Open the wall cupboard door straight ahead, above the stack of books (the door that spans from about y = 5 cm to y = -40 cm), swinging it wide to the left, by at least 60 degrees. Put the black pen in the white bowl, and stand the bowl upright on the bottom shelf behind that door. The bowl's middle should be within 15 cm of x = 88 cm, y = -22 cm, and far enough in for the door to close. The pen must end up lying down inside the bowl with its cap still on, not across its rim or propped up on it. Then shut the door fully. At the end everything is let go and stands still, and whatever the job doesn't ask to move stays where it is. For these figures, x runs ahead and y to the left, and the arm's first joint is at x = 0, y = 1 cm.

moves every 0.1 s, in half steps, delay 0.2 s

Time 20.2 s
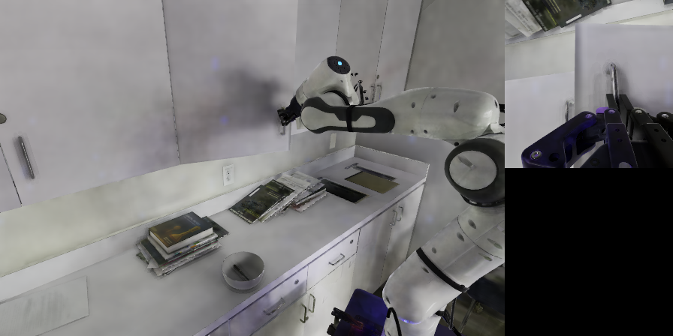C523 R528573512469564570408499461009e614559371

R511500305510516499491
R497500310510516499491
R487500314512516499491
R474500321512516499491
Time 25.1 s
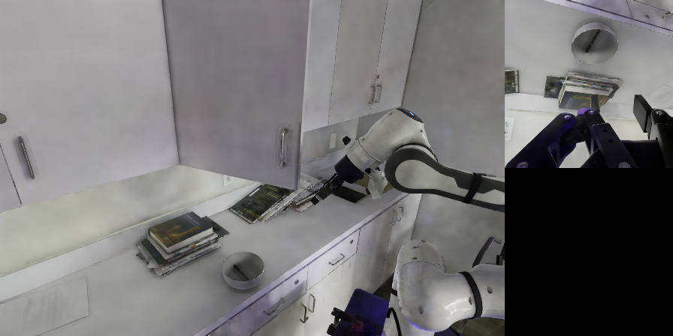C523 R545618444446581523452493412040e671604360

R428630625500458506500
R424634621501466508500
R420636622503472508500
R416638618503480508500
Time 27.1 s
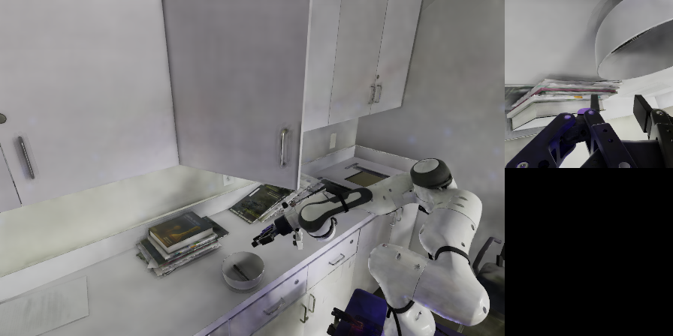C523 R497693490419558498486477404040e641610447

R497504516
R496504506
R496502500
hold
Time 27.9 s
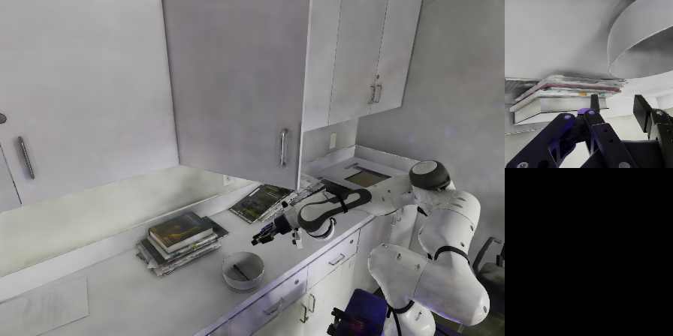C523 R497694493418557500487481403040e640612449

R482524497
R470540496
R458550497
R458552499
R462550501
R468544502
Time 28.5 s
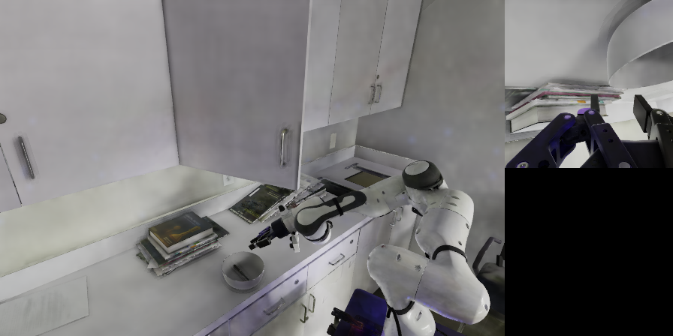C523 R494699492419558499488481403040e637614451

R474540506
R478536505
R480532507
R486520507
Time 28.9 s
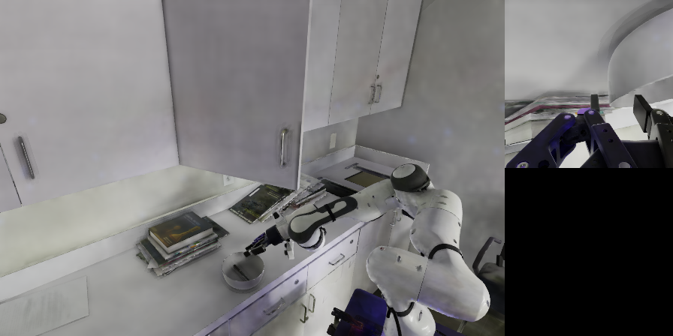C523 R489707490419559498488480403040e631618455

R491508509
R497498510
R499494512
R501494510
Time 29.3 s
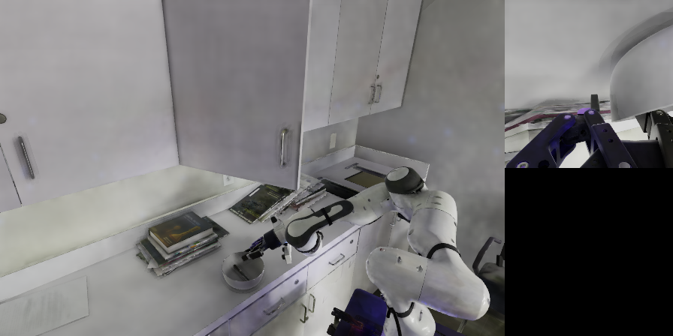C523 R487711490419558498488480403040e628621457

R501494508
R500496504
hold
hold
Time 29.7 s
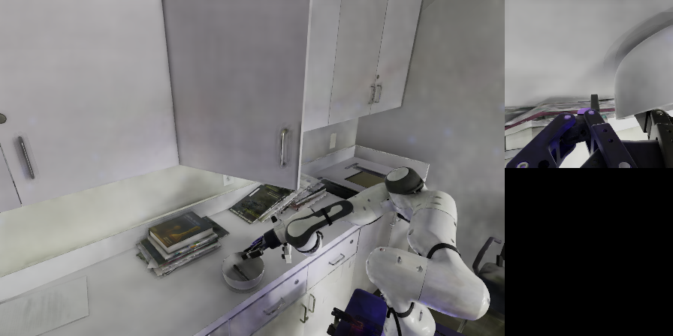C523 R487710491418558500487481403040e628621457

hold
R500498498500500500460
R500498498500500500460
R500500498500500500462
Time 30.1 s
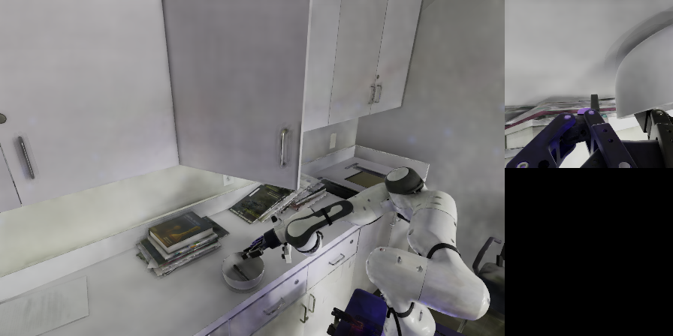C523 R487710491418558500487481403037e628621457

R500500498500500500472
R500500498500500500481
R500500498500500500491
R500500498500500500495
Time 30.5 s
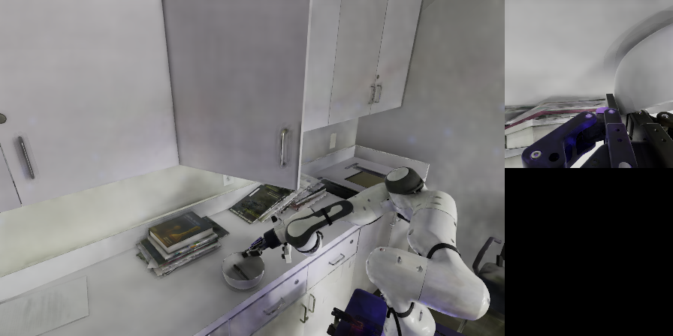C523 R487710491418558500487481403007e628621457

R500500498500500500495
R500500498500500500495
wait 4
R500482500
R500466500
R500430504
R500400506
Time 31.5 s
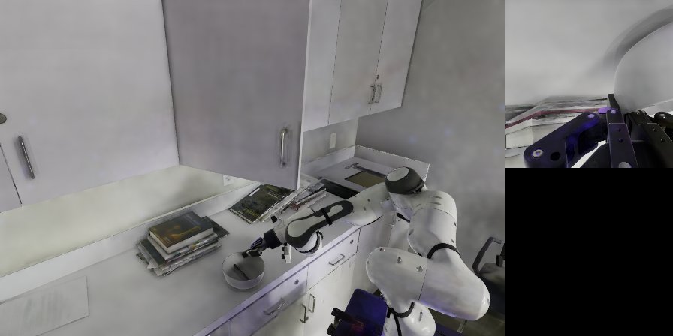C523 R486710491418557500487481403005e629621457

R499364516
R499344522493500492495
R496330530491500491495
R491326539491500489495
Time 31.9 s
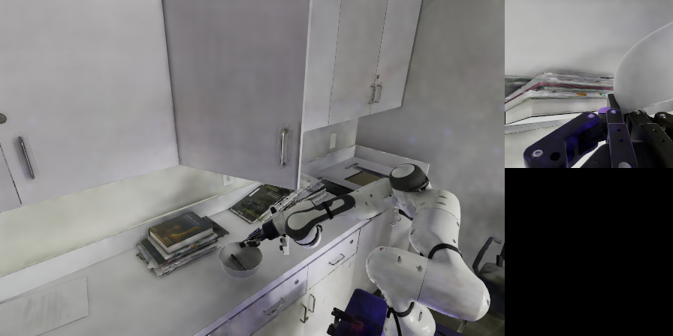C523 R484696494416554502488484402005e630616455

R493326547491502489495
R497328548491502489495
R509328547491502491495
R517326547491502491495
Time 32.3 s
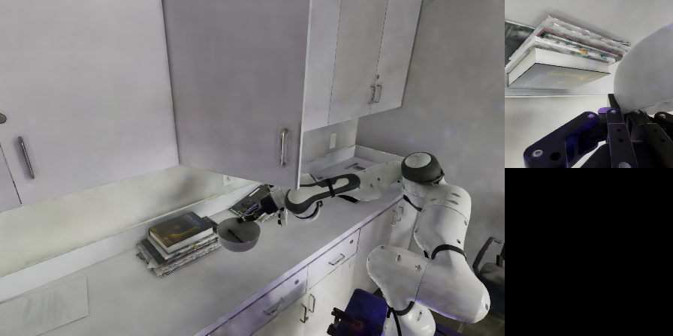C523 R481669500416554501488484402005e632605450

R527326544491502491495
R533326542491502493495
R537324538491502493495
R538324533489502493495
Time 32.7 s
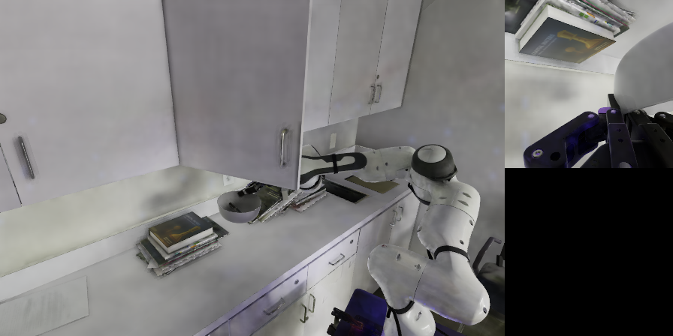C523 R483643509417555502487484402005e633596444

R534322530489504493495
R530320526489504493495
R524316522491506493495
R519314519491508493495
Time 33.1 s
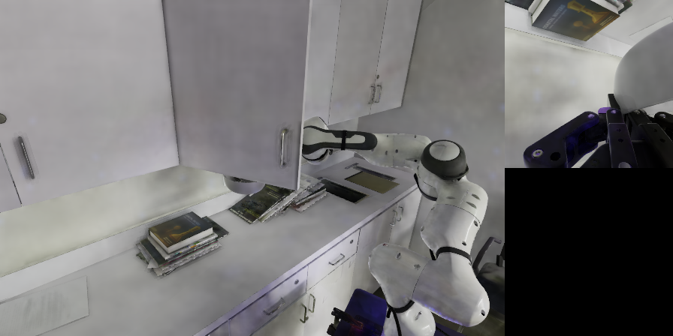C523 R489617517417555503486484402005e634590439

R511316511491512493495
R500318506489514493495
R490340499489516493495
R483358491490516495495
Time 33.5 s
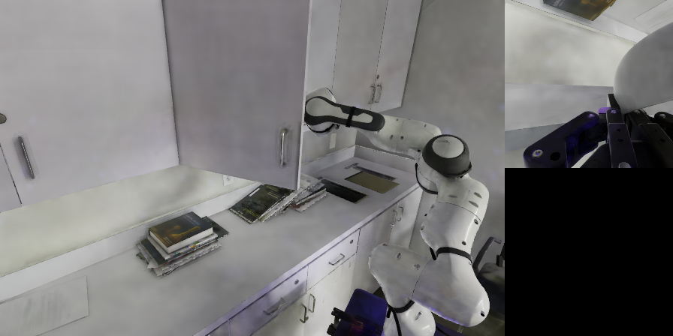C523 R494591523417555508481484403005e630584436

R481390485492512495495
R483414483492510495495
R487448481492506495495
R489470483490502495495
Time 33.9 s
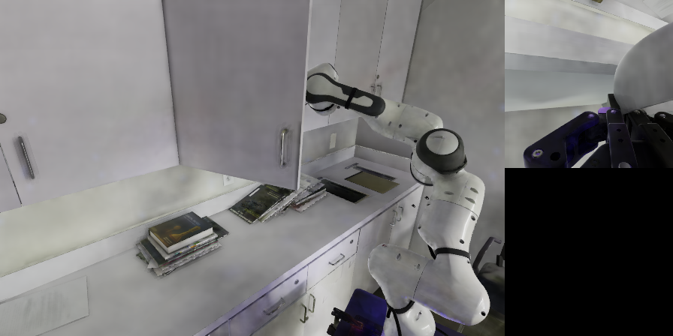C523 R494571525418556514473484405005e623579433

R489486481490500497495
R489492481490500497495
R489492479490498497495
R486492477490498497495
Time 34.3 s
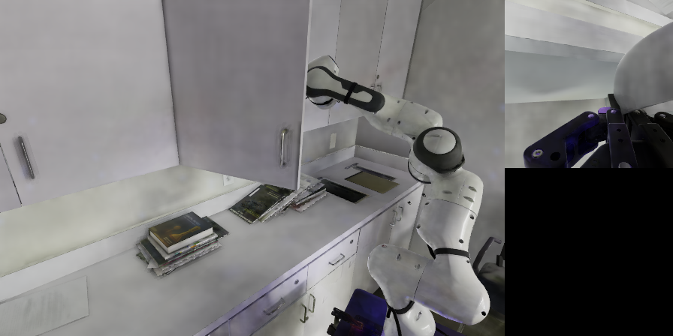C523 R494567526419556516471484406005e621577432

R489490481494500496495
R491492487
R498496494
hold
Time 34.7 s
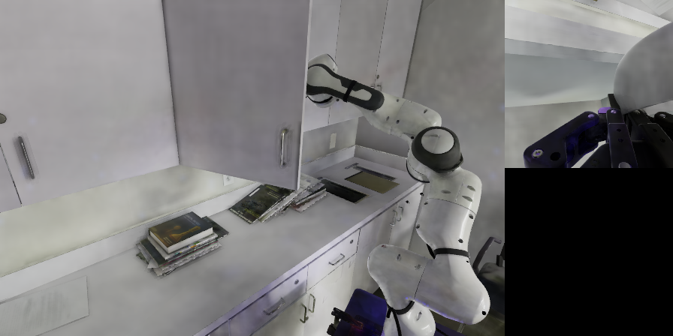C523 R492566523419557513472481406005e619576432

R504504502
R504506504
R502504502
hold
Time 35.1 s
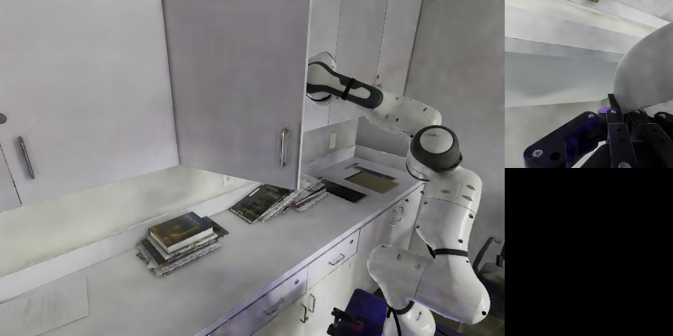C523 R492566523420558514470481406005e618575431

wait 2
R493502511500504502495
R486502525500512502495
R472504554500526502495
R457504579500540502495
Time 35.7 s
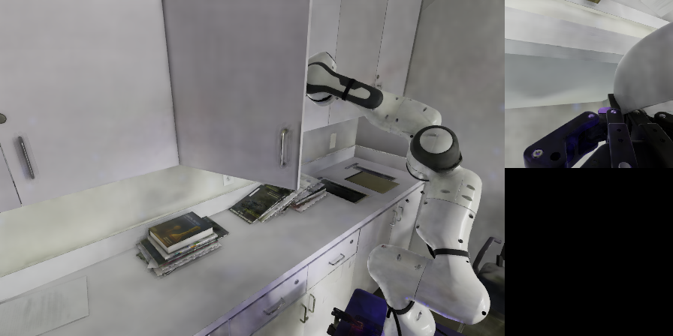C523 R492566523420558514470481407005e618575431

R446502598502550500495
R443498606506556498495
R447492604508556495495
R453488601508554497495
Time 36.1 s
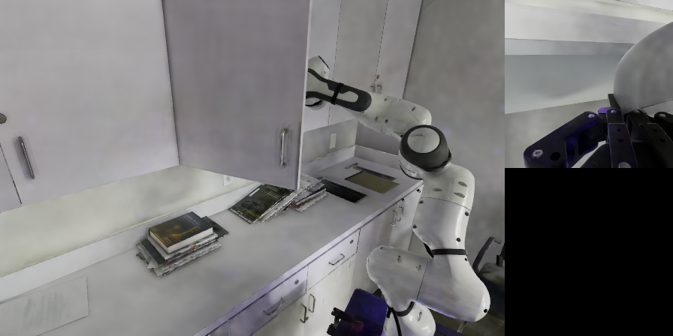C523 R487569534422558525455478414005e611575432

R458484597508550497495
R462484597506548500495
R464486595506546502495
R464488593506542502495
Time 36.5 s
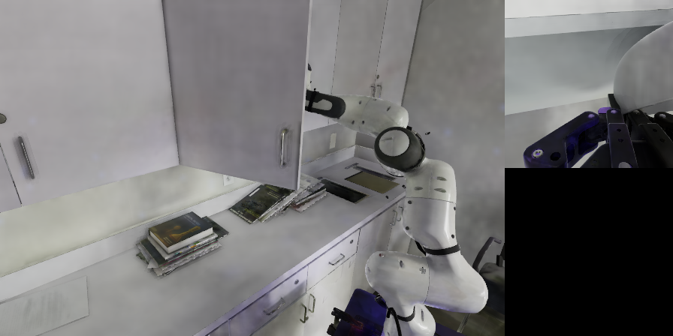C523 R480570547433560544434480428005e596575434

R467502580504536504495
R471514572502528504495
R482524555502520504495
R493526543502512502495
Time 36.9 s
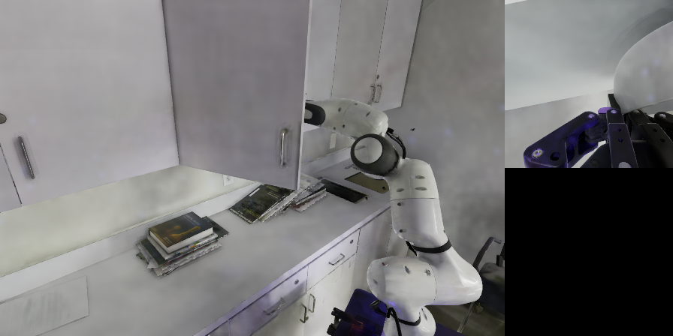C523 R474570557445559559420481443005e583580437

R500516532502508502495
R504504524504506502495
R503498520504504502495
R499498516
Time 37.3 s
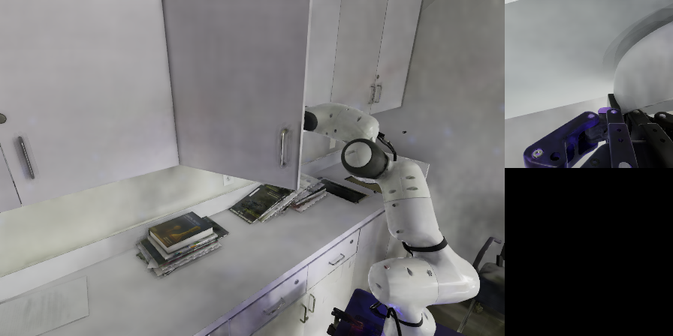C523 R473574561447559560418480447005e580583439

R499498516
R499498516
R497498514
R497498510
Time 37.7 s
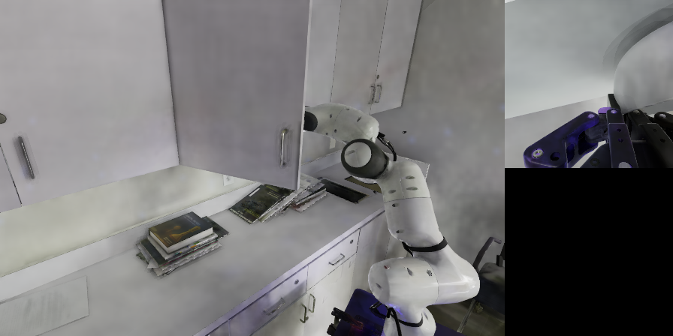C523 R473574561447559561417480447005e579584439

R496498506
hold
hold
hold
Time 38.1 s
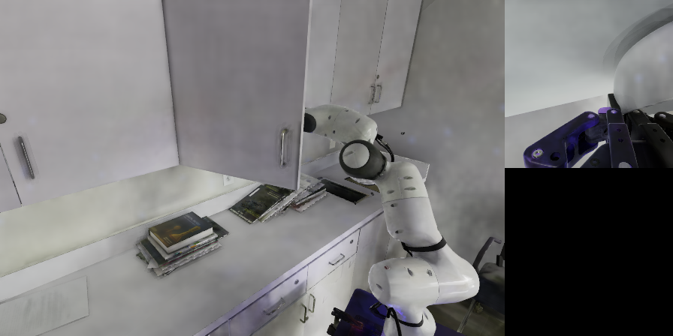C523 R473574563447558562417480448005e578585440

hold
hold
R500500498500500498531
R500500498500500498531
R502500498500500498529
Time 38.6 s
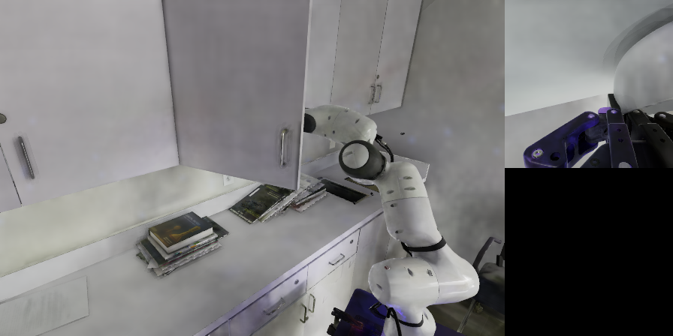C523 R473573563447558562417480448005e578585440

R502502498500500498520
R504504500500500498511
R504504500
R502504500
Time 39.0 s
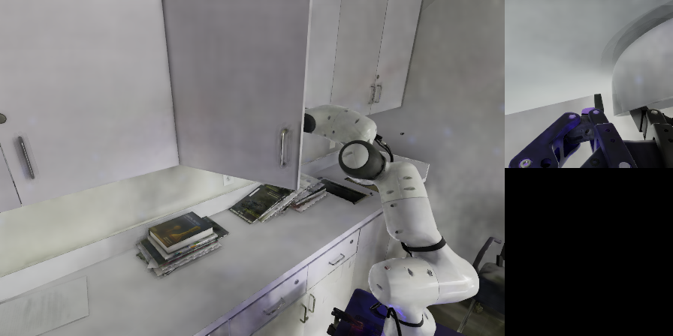C523 R473573563447558562417480448036e578585440

R502504498
R502504498
R502504498
R502504498
R502504498
R502502498
R509490487
R519476479
R530462466
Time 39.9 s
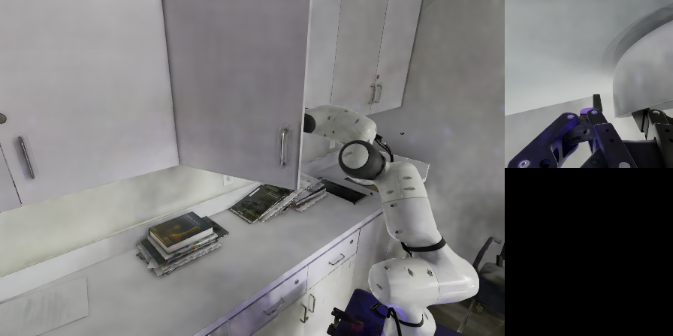C523 R473573563447558562417481448036e578585440

R535450452
R543444429498492500500
R548446411496484498500
R553458388496470494500
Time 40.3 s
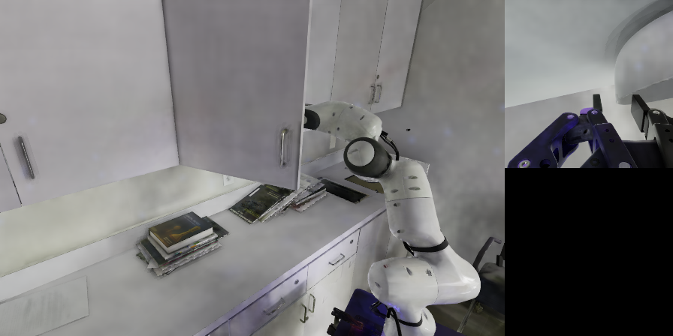C523 R477567560447557563417481447036e584580436

R558470376497458490500
R559482368497452488500
R559490366499448486500
R559494360499444486500
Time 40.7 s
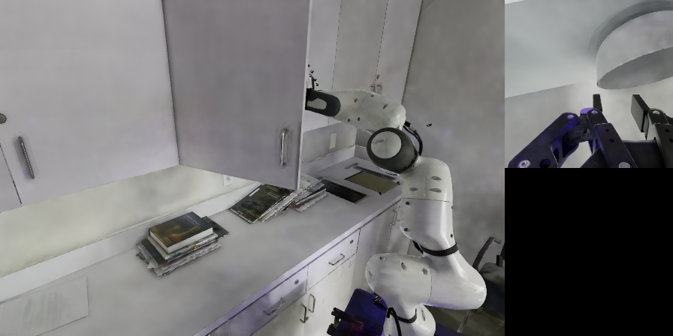C523 R484558547439558555425480437036e594572429

R556490354501440488500
R553488358501442490500
R549482364502442494500
R536482387500450498500
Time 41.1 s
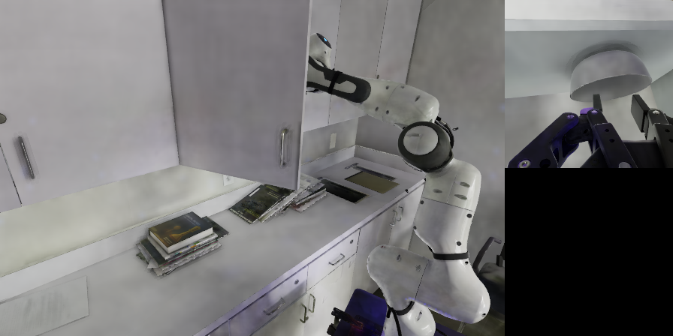C523 R495555528432563538441485421036e608566420

R526484406498456502500
R512490435498468504500
R501496454498476506500
R494498466498484506500
